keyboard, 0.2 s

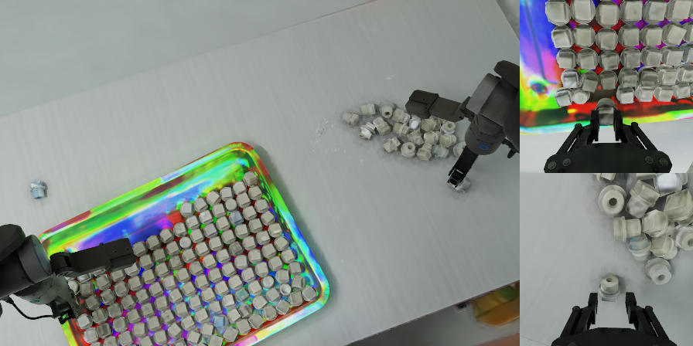R 367 1109 420, 6 100 -4, 59 -1 81, 34. L -315 1084 180, 1 100 0, 40 0 -92, 17. Camera 1162, 0 94 35, 100 0 0

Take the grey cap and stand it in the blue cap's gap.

R> a1 f2 s1 x1 L> x17
